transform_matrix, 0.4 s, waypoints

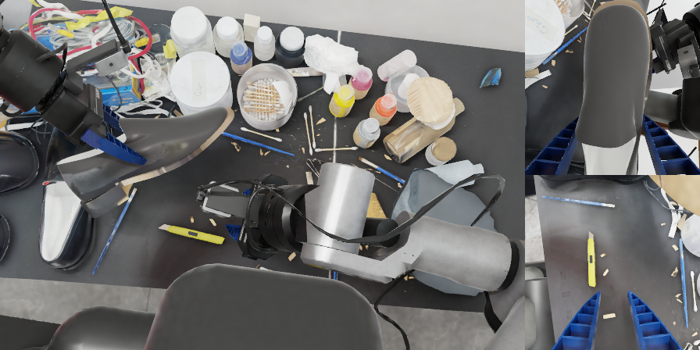R 235 32 81, 7 48 -87, 99 -15 0, 35. L 306 192 159, -34 -74 -58, -58 -32 75, 70. Camera 126 -21 1099, 17 2 -98, 12 -99 0
right matrix: 0.127 0.989 0.073 0.235 0.862 -0.146 0.485 0.032 0.490 0.002 -0.872 0.081; gripper: 0.035
left matrix: 0.741 -0.582 -0.336 0.306 -0.590 -0.323 -0.740 0.192 0.323 0.746 -0.582 0.159; gripper: 0.070

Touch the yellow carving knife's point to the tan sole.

right matrix: 0.107 0.993 0.052 0.218 0.863 -0.119 0.492 0.069 0.494 -0.008 -0.869 0.070; gripper: 0.034
left matrix: 0.804 -0.481 -0.350 0.307 -0.528 -0.307 -0.791 0.200 0.273 0.821 -0.501 0.166; gripper: 0.029
